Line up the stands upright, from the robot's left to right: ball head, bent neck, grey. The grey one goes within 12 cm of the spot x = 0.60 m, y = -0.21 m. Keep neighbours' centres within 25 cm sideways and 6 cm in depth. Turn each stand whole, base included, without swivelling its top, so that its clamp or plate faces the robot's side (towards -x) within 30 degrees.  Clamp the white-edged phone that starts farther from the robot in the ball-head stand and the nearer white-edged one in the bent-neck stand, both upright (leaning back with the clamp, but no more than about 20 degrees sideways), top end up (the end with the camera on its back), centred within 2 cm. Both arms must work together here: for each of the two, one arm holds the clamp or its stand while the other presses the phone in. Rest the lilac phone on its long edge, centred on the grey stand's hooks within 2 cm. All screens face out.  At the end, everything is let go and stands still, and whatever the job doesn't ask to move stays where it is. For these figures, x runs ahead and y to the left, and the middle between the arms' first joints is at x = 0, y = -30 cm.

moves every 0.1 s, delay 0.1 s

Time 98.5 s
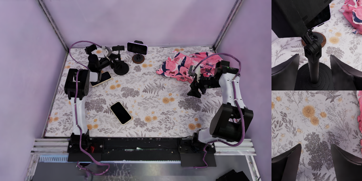C560 R563701365430564532541499591057 L467712435585498553553500415056

R465498530510505512500 L488495493499500502500
R463496532511505512500 L484490487498500503500
R463492535512506513500 L477483484499500504500
R469491531511505511500 L478480484500500504500
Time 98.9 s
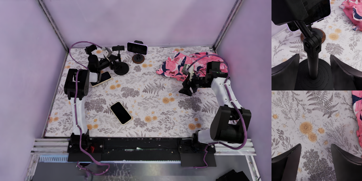C560 R553704371426557537545499590057 L466714434585501553553498415056

R467490532512504512500 L477478482501501505500
R466488534513505512500 L478483478499503506500
R469490529511504511500 L482490478498503506500
R467490530511504511500 L485492473499505508530
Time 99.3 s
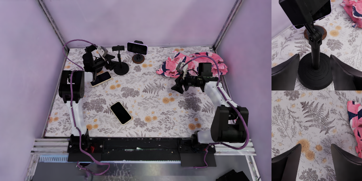C560 R544706377423547543548498588057 L459709431584505554554501416056

R467491534511505511500 L489495469499508510530
R471495530510505509500 L493498470499508509522
R469496532510506510500 L497500466500511511500
R469493535511507511500 L500505461501513513500
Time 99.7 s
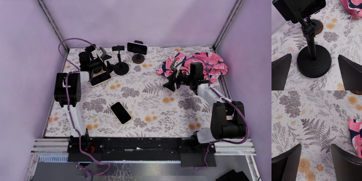C560 R533706383419538546549499587057 L457707425586512550549506413086

R473491532511507509500 L501507463500512512500
R470492532511507510500 L504507459501514513500
R469490533513507511500 L507509456501516515500
R472489530512507510500 L508509459500515513500
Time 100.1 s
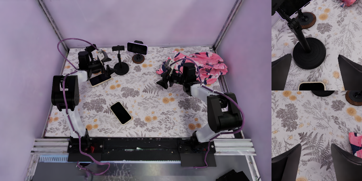C560 R524708390418530549551499586057 L456708418588522542540514409086

R470491531512507511500 L510509454500517514500
R468487532513508512500 L512507452501519515500
R474485529513507510500 L510502460502516512500
R471484531513507511500 L510499459503517513500
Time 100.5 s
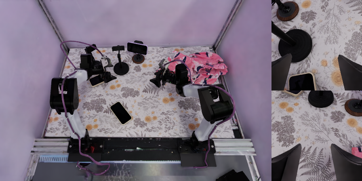C560 R515712395418523552554500584057 L458713407588536530525518405086

R469476536516508513500 L508500457504517515500
R474472533516507512500 L506499465503514512500
R472475531515507512500 L507500461503515514500
R472475531515508513500 L506501459504516516500
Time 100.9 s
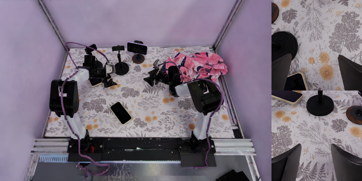C560 R507715401418516555556500583057 L461715398586547518507523403086

R467475536516508514500 L507503453504518519500
R465480534515508515500 L509502449504520520500
R468481531514507515500 L507504447503520521500
R471478530515508515500 L505508446502519521500
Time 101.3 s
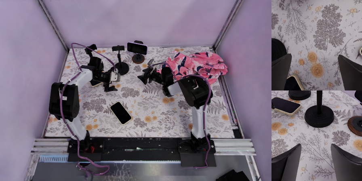C560 R497718408419507558558499581057 L464716387579562506485528405086

R473476529515508515500 L503511445502519522500
R474476527514508514500 L501514443501518522500
R476477524513507514500 L500516443500518523500
R479479522512507513500 L499516444500517523500
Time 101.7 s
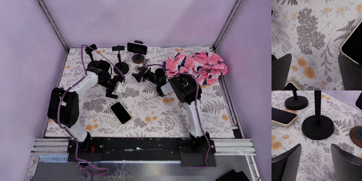C560 R488720415421497561561499579057 L469718373564576496460529413086

R481480521511506513500 L498515446500517524500
R482481520511506512500 L496515446500516524500
R484481517510506512500 L495515448501516524500
R486480514510506511500 L493515449501515524500
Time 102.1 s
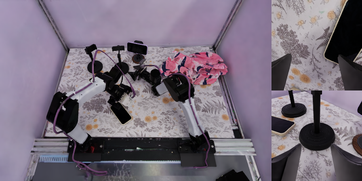C560 R482722420423489562563499578057 L473721359545588489438522425086

R492479510508505509500 L489512462500510518500
R494478509508505509500 L488511467499507517500
R495477508508504509500 L487510471499505515500
R494479509508504509500 L488510470499505515500
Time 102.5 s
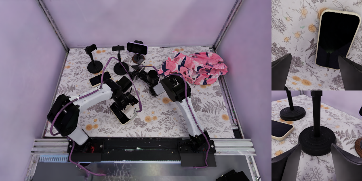C560 R479722422424486563564499577057 L475724349528595487424514436086

R495481506507504508500 L489509473497503512500
R495482505507504507500 L486511478497500511500
R495480506507504508500 L485512481497499510500
R495479507507504508500 L486514481497499509500
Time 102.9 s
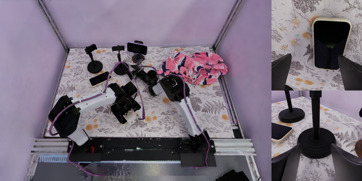C560 R478723423425484564565499576057 L476725344520597488419510443086

R495481507507504508500 L488514481496500509500
R497481505506503507500 L488512484496499507500
R496481505507503507500 L489513488496498506500
R495481505507503508500 L488516488496497506500
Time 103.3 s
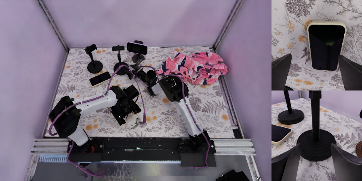C560 R477723424425483564565499576057 L475727342516598489417507445086

R493482506507504508500 L488518488496497506500
R494483505507504508500 L489516489496497506500
R496482504506503507500 L490513490496497505500
R498480504506503507500 L490511491496497505500
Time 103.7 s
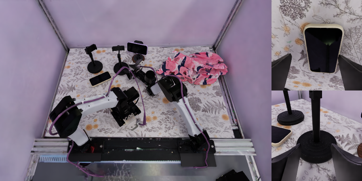C560 R475724425425482564565499576057 L475729341514598489416505445086

R500478504506503507500 L489510491495497505500
R500478504506503507500 L489510490495497505500
R500479504506503507500 L489509491495497505500
R500481503506503506500 L490508491496497504500
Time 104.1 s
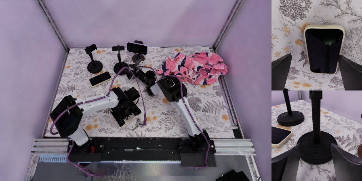C560 R475723425426480564566499575057 L475730341513599489417505445086

R500486501505502505500 L492505493497498503500
R500493499503501503500 L494502495497499502500
R499498499 L497500497
L499500498
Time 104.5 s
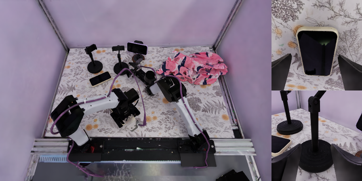C560 R475718426429473565567499574057 L473731339510599487418501443086

hold
L502499499
L502499500
L502499500
L502499500
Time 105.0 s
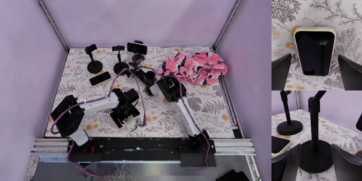C560 R475718426429473565568499574057 L472732339509599486418499443086

L502499500
L502499501
L502499501
L502499501
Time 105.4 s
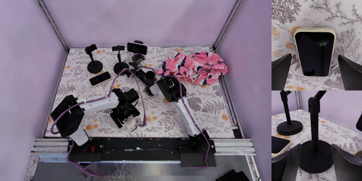C560 R475718426429473565568499574057 L472732338510598485418499443086

L502499501
L501499501
L501499502
L501499501
L502499501
L502499501
R495504504 L502502501501499499500
R490508507499500499500 L502506501
R483513512 L502508501
R480518513498500497500 L502511501501498499500
R485517511498501497500 L500511499
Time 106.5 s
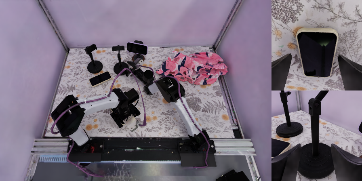C560 R471719428428472564567498574057 L473732339511598486418501443086

R488514511497502497500 L498509498
R491509512498502498500 L497508497
R493505513500503498500 L496507496
R494504512 L496507496
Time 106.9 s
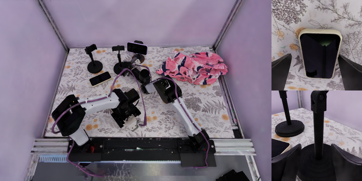C560 R466722431427473563566499575057 L474733340512598487418502443086

R495505510499503498500 L495507496499498501500
R495504509 L496505497
R496503508 L498502498
R496503508
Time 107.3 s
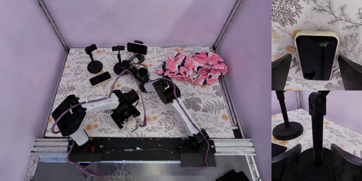C560 R464722434428474564566499575057 L473734339511598486418501442086

R496503508
R497504507
R499505505
R501505504
